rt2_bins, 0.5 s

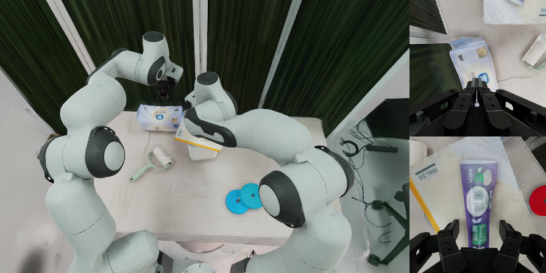R 545 32 195, 0 0 -100, 79 -61 -1, 58. L 680 223 232, 0 0 -100, -97 24 0, 1. Camera -22 4 1163, 48 3 -88, 8 -100 1

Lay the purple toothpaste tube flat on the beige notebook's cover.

0 124 126 185 128 128 128 80 128 128 128 128 128 128 255
